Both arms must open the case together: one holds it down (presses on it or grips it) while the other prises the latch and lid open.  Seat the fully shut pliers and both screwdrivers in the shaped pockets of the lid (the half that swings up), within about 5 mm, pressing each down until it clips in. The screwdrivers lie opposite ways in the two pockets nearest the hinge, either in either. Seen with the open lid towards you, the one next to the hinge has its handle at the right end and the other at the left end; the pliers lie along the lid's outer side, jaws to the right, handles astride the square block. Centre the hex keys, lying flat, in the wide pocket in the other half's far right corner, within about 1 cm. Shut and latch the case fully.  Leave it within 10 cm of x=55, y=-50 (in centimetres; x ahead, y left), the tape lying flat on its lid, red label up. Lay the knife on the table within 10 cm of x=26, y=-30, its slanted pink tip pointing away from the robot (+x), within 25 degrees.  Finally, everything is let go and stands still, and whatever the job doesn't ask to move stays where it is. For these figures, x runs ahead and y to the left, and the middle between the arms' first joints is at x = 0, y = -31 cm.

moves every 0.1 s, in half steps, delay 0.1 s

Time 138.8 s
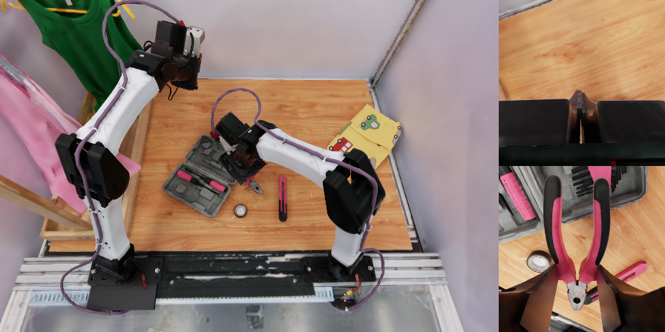C562 R501690346480596521574500568044 L462654406521567571595502469000

R409478499507492504490 L480432521517498492500
R426478499507494504490 L481440516516498493500
R425480492505492503490 L483444513513498494500
R426480490506492501490 L486454508510498495500
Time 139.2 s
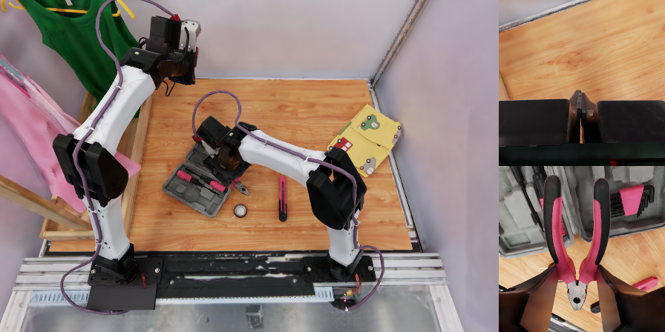C562 R489691344478596520568500574044 L460650409522563574596502471000

R410480490507490504490 L490456505509498496500
R426480490507494504490 L490456505509498496500
R428482484505492503490 L490456505509498496500
R428480487505492503490 L488462504508498495500
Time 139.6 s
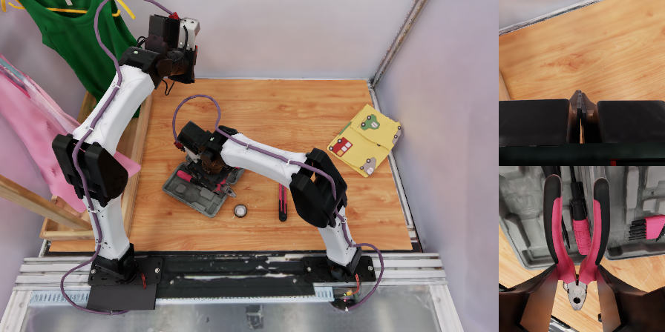C562 R477692341477596518562500579044 L460649410522562575596502471000

R413480489505490503490 L490476501
R429480490507492504490 L493490496
R437486485505492503490 L500496496
R450488486503494502490 L503498495
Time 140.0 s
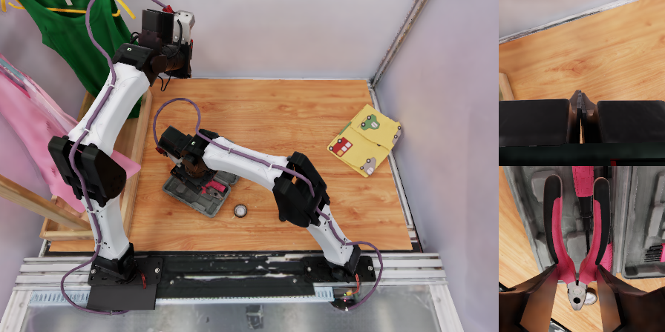C562 R466693339475595517556500583044 L459645410522559578596501472000

R447486496505494503490 L502502497
R447486496505494503490 L502504497
R458484493505494503490 L502504497
R471488494505496503490 L502504497
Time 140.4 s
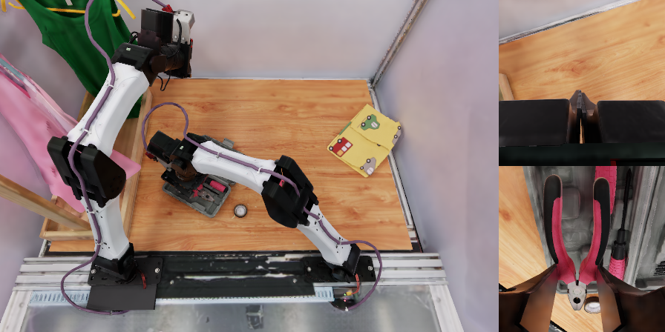C562 R460694338474595516554500584044 L459644410522559578596501472000

R482490499505498503490 L502504497
R487492502505500503490 L502504497
R486496503505500503490 L501504498
R486502503505500503490 L501504498
R486506503505500503490 L501504498
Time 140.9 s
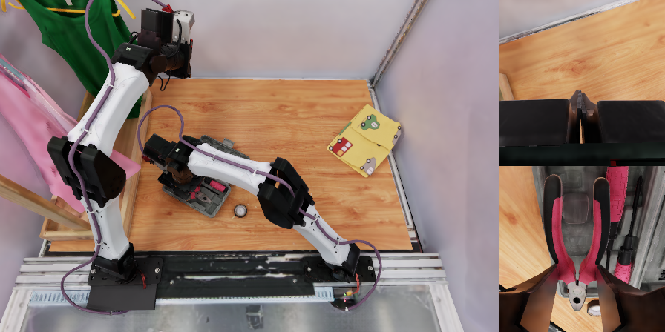C562 R458696336475596515552500585044 L459644410522559578596501472000

R486504503506500506490
R489500503505500503490
R490498501
R489490503505500503490
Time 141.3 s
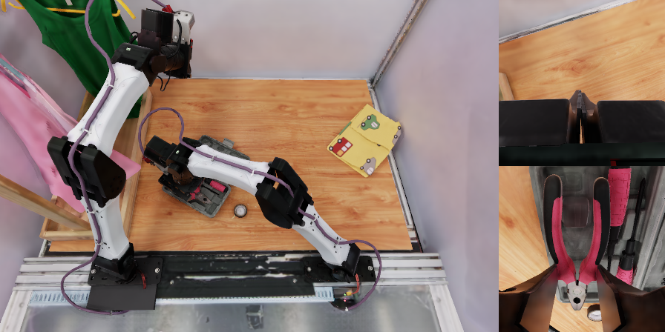C562 R458698337475596515552500585044 L459644410522559577596501472000

R489488503505500503490
R489488503505500503490
R489488503505500503490
R491488504504500505490
R491490506504502505490
R493490508504502505490
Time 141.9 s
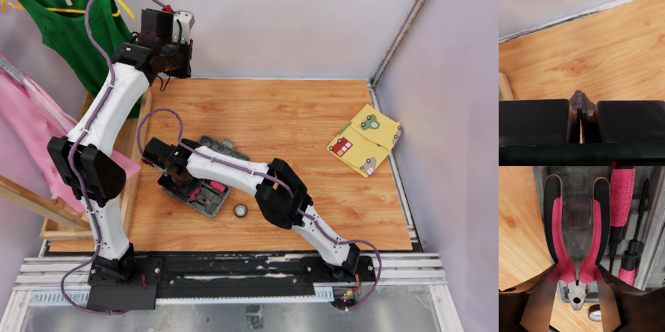C562 R457698336475595516551499586044 L459644410522559577596501472000

R494490506
R498490503
R499492502
R499492502
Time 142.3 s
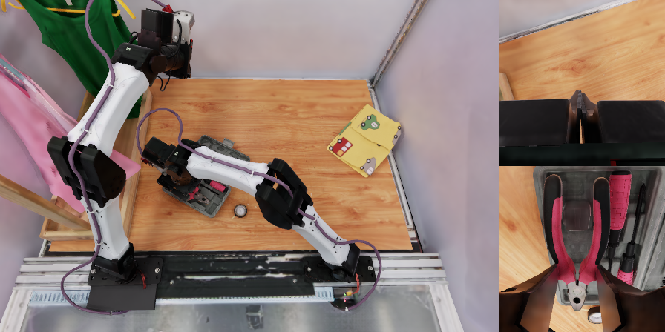C562 R456698337474595517552499586044 L459644410522559577596501472000

R500492500
R500492500
R500492500
R500492500
R500492500
R500494500
R500494500
R500494500
R500494500
R500494500
R500494500
R500502500501498503490
R499510502
R499518502502496504490
R502530501502494504490
R504540500501494503490
R502542501501492503490
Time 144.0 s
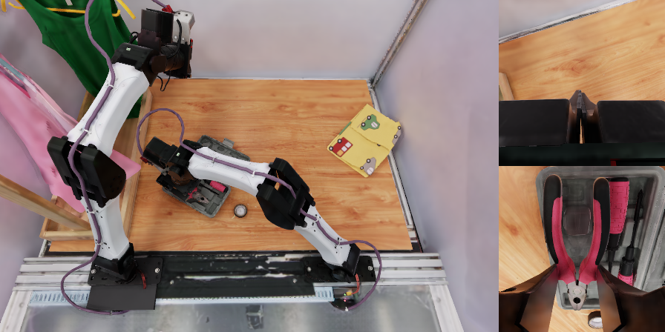C562 R456698337471594519552499586044 L459644410522559577596501472000

R499534502501492503490
R499528502501492503490
R501526503502494501490
R503526502500494500490
